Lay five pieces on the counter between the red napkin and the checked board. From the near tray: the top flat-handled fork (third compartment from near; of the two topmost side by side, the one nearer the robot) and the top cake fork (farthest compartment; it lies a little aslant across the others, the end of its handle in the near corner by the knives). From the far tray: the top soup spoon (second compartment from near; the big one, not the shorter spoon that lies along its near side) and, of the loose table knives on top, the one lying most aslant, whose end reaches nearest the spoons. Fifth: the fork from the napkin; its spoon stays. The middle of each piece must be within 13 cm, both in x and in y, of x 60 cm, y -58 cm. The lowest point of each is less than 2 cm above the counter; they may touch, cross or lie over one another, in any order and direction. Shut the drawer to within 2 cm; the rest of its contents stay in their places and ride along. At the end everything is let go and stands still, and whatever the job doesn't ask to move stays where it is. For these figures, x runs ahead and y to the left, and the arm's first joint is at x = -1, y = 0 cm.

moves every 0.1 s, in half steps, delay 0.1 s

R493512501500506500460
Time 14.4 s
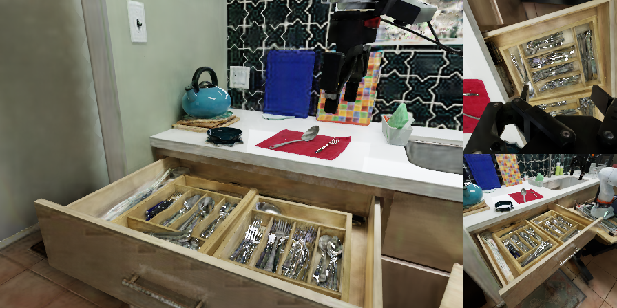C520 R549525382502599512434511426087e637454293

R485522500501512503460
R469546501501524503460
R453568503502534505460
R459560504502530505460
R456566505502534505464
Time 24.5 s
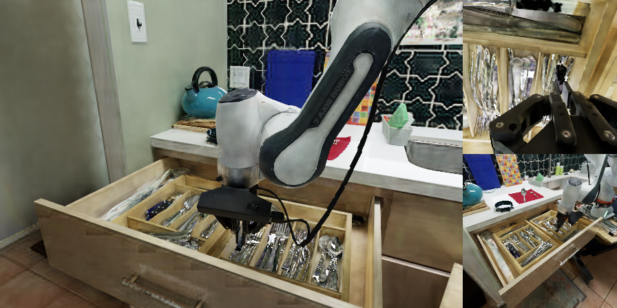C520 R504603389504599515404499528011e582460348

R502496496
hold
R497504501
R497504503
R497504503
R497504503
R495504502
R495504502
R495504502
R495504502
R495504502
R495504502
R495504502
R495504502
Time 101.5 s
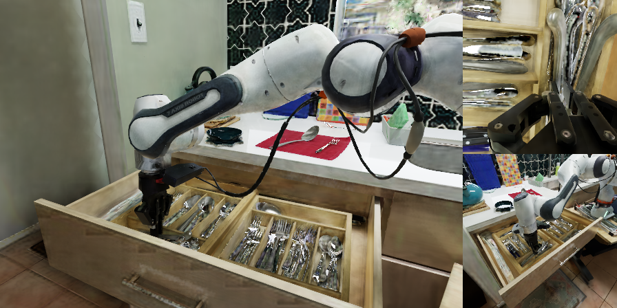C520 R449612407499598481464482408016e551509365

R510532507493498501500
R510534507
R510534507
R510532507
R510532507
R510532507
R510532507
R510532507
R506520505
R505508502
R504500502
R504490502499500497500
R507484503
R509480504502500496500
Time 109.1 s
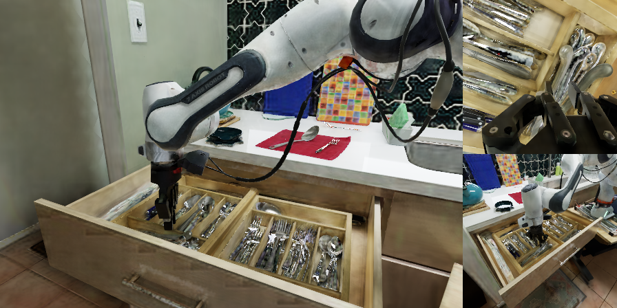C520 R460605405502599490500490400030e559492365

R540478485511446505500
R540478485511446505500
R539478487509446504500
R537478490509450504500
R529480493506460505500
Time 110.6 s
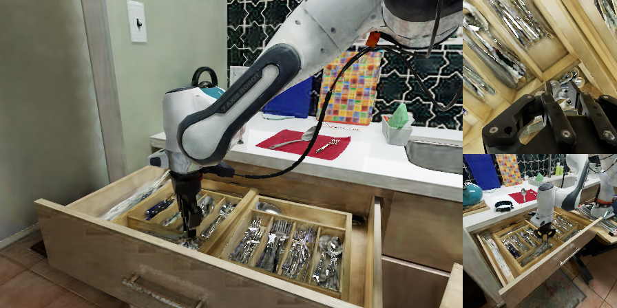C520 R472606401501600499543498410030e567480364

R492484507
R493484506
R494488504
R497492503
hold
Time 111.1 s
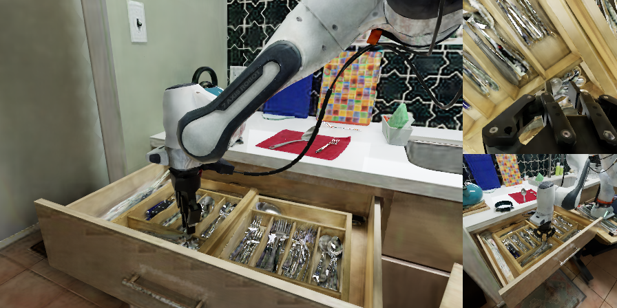C520 R471604402500600500545500411030e568480364

hold
hold
hold
hold
hold
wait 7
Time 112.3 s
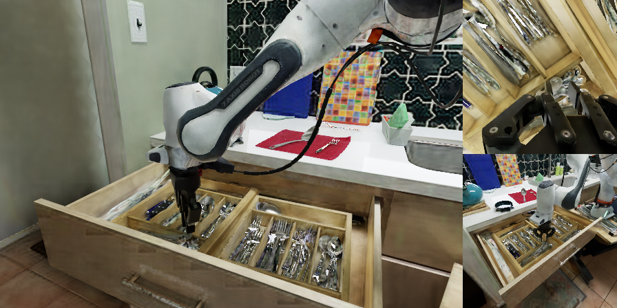C520 R471604402500600500545500411030e568479363

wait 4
R497508503
R497512503
R497516503
R497520503
R497520503
R496520505
R495520506
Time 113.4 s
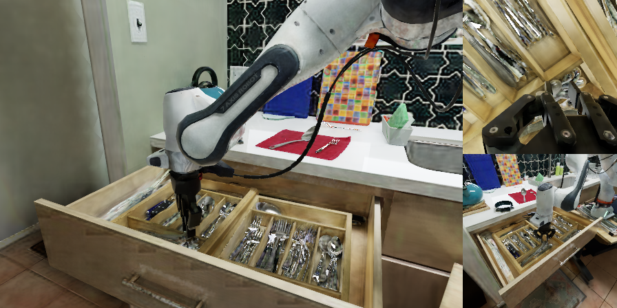C520 R472607401501600498545498411030e567481364

R495518506
R495518506
R497518507
R495518506505500502500
R494518508505500502500
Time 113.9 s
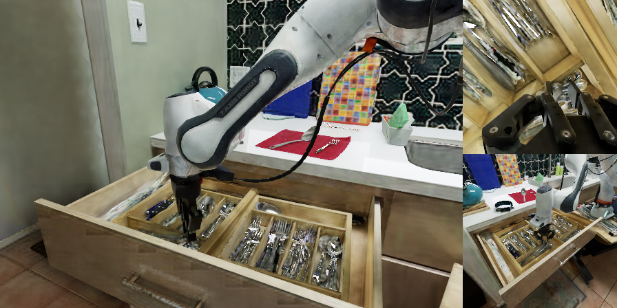C520 R472609401501600497545497411030e567482365

R494518508505500502500
R494518508505500502500
R494518508505500502500
R494518508505500502500
R497516507506500501500
R501514507
R501514507
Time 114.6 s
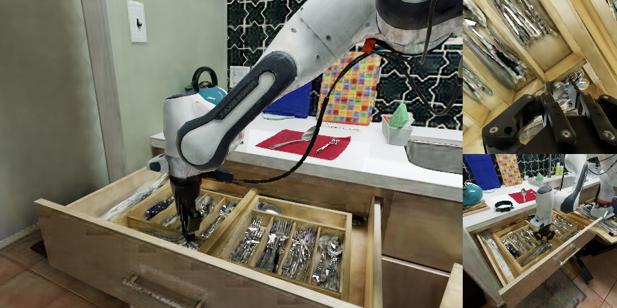C520 R471610401501600498545498411030e566483365

R501514507
R501514507
R501510507
R499508508
R499506506
R499504508
R499504506
R499504506
R499504506504500500469
R499504506504500500469
R499506506504500500473
R499506506504500500477
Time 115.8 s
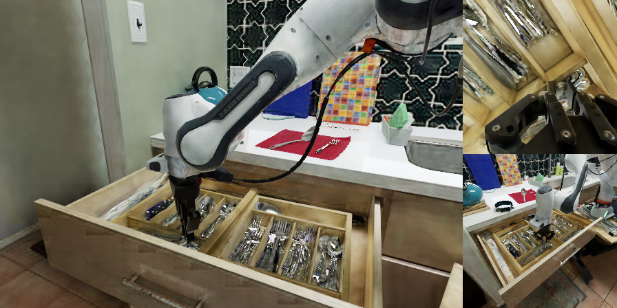C520 R471610401500600498545498411022e566483365

R500506504504500500477
R500506504504500500477
R500506504
R500506504
R500506504
R500506504
R500506504
R500506504
R502500505
R503494503
R505490504
R507486503
R510480502
R513476501
R517472501
R520470500
R520470500
R521470498
R520472496
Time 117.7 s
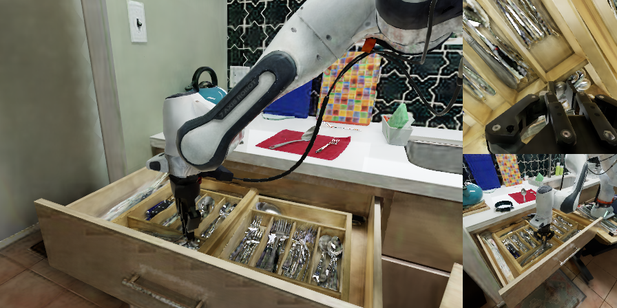C520 R471609402500600498545498411022e566482365

R520474496
R520474496
R520474496
R518476495
R513482495
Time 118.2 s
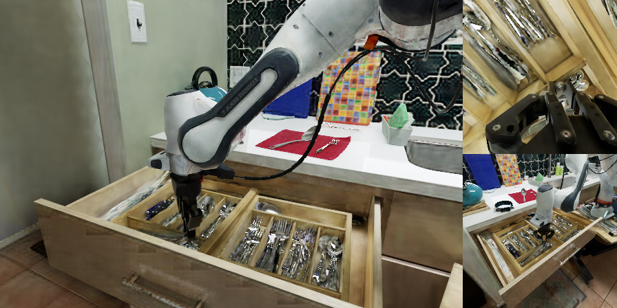C520 R472608402501600499545499411021e567481364

R507490494
R502496496
R496502498
R494504499
R493504501
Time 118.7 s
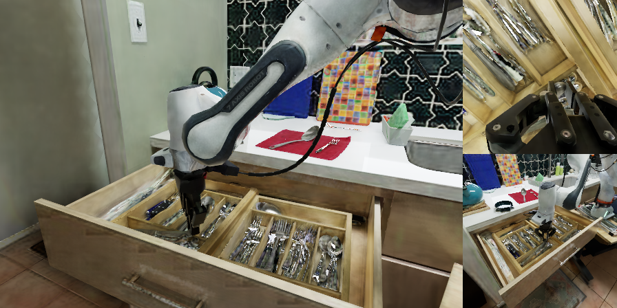C520 R474605401501600500545500411021e569478363

R493502501
R493504501
R493504501
R493504501
R493504501
R493504501
R493504501
R495504502
R495502502
R497502503
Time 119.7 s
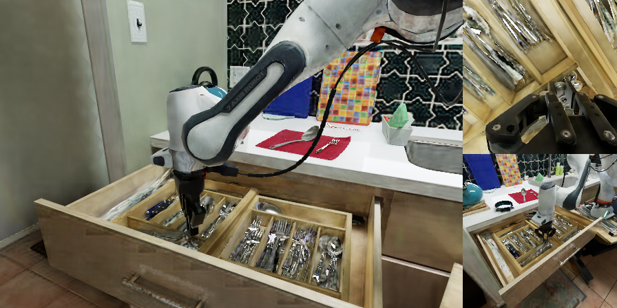C520 R474606401501600500545500411021e569478363

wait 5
R510496498
R515494496
R523490493
R533488491
R541482487
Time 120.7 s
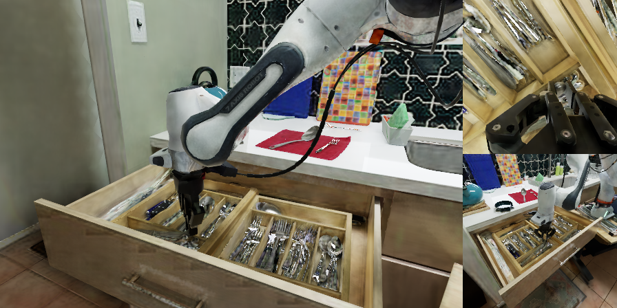C520 R473606401500600500545500411021e569479363

R548476486
R549466484
R549460483
R545454483
R540450485
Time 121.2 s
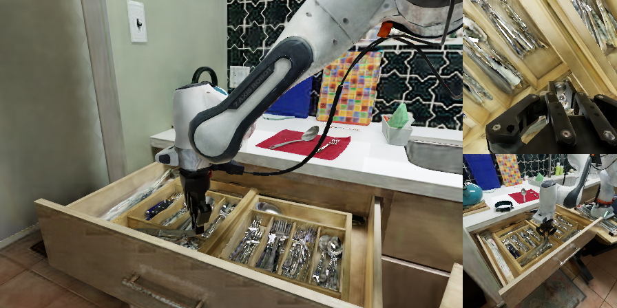C520 R478604401501600500544499410021e571476363

R533446486
R529444484
R527444484
R527446484
R527460484
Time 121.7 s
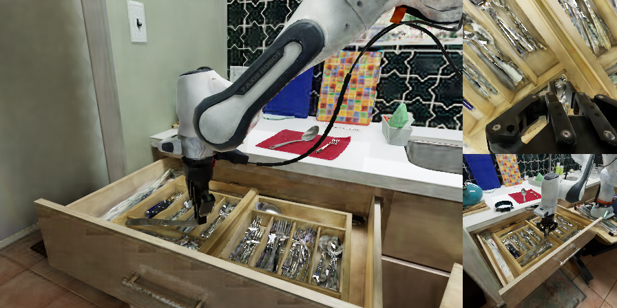C520 R479596401499600502545502411021e575471360

R527472484
R527482484
R525488483495500498490
R525488483495500498490
R522486486
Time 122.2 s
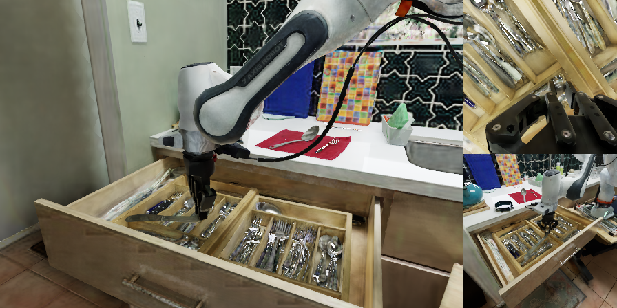C520 R480594400500600501545501410021e576469359

R515488491
R509490495
R503496497
hold
R497504501
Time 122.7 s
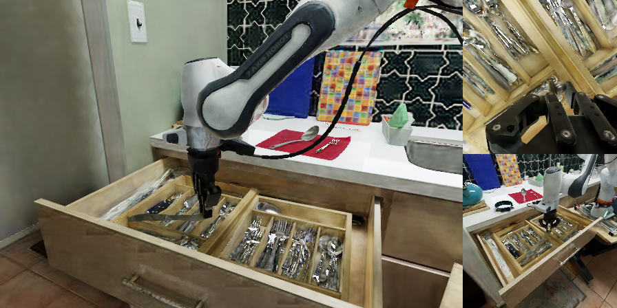C520 R483592399501600500545500411021e578467357

R495504502
R495504502
R495504502
R495504502
R495504502
R495504502
R495504502
R495504502
R495504502
R494502504
R494502504
R494500504
R495500502
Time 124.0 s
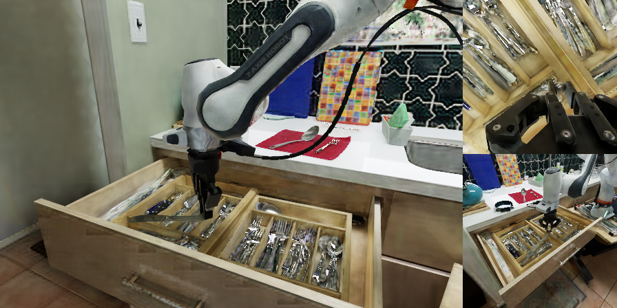C520 R483592399501600500545499411020e577467357

hold
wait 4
R506492505
R514482513501500503490
R528464526503500503490
R542444534504500506490
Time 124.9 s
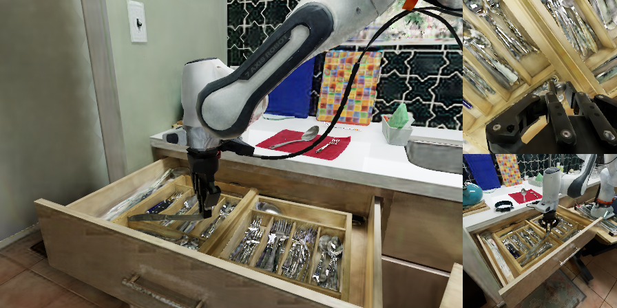C520 R483592400500600500545500411020e578467357

R562418547506502507490
R580398551507502510490
R596384556509502510490
R606376556511502509490
R614380558511502509490
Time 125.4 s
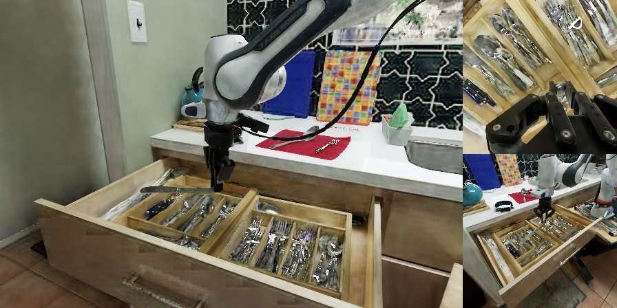C520 R490578412493600501544504410020e586461354

R620386556512502508490
R614408549510502507490
R607428541508502506490
R597444537507502503490
R577462524
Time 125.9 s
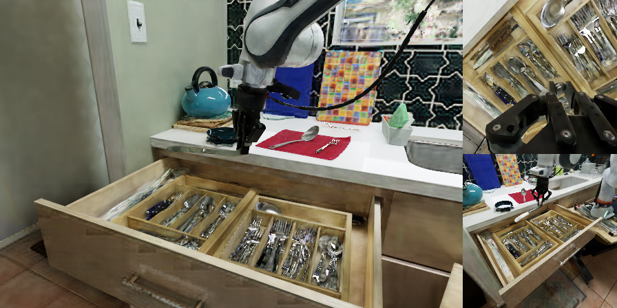C520 R507559426486599507542513410020e596453343

R574468525505502502490
R576470530
R586468538505502504490
R576472532
R578478532
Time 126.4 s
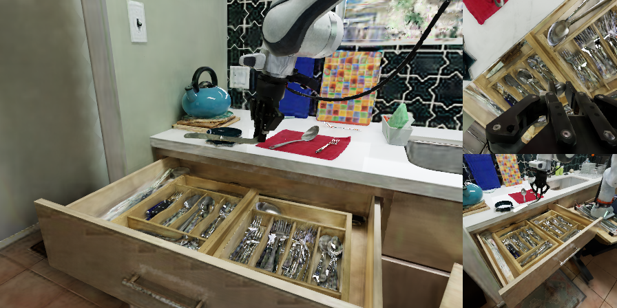C520 R518554435484598510541516410020e599451340

R579482535504504500490
R583484539504506500490
R572486530503504499490
R573488533503504499490
R574490535503504499490
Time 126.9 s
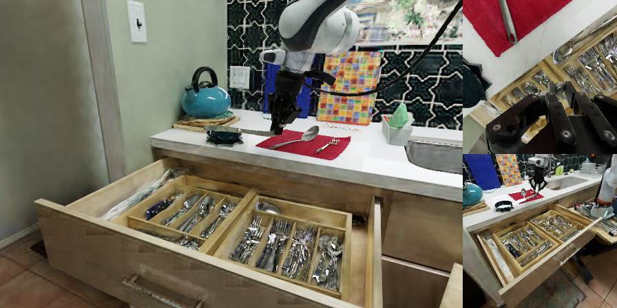C520 R531552444484598512539518410020e602451340

R580490542503506497490
R566490534
R567490541
R569490546504504500490
R574492555504504500490
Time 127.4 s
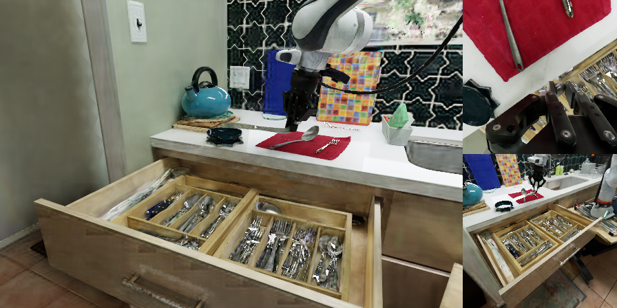C520 R543552452485598514537519409020e604451341

R562494547
R560496551503504499490
R561498554503504499490
R569500561503504499490
R560500553
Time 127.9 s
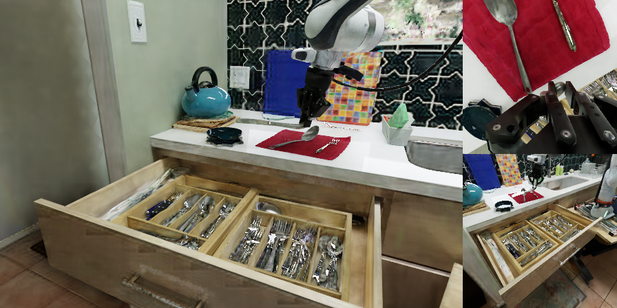C520 R555551460486598517535521409020e605451343

R563500555503504497490
R564500557
R571500562503504497490
R561500554
R565500555503502497490
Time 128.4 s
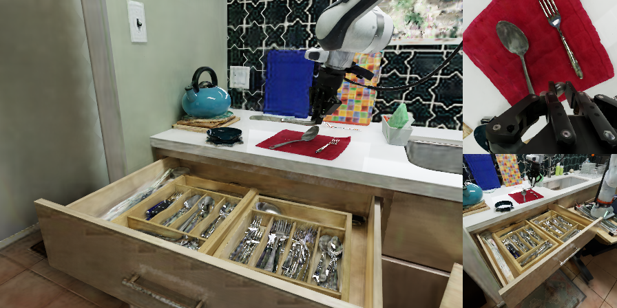C520 R567551470487597519533522408020e607453348

R568500559503502497490
R574500564504504495490
R561500554503504497490
R565502555502504495490
R566502558502502495490
